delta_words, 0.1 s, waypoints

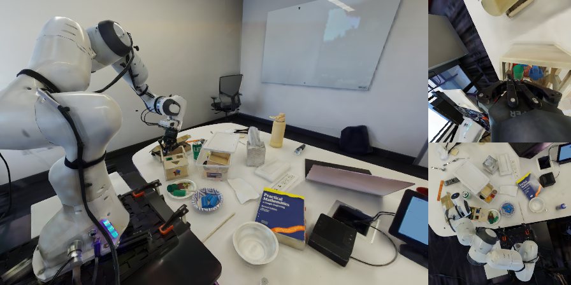R -296 501 873, -30 88 -36, 88 40 25, 0. Camera 631, -1 44 90, 100 2 0

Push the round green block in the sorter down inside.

R left 4 down 2 away 1 tipnear 1 cw 1
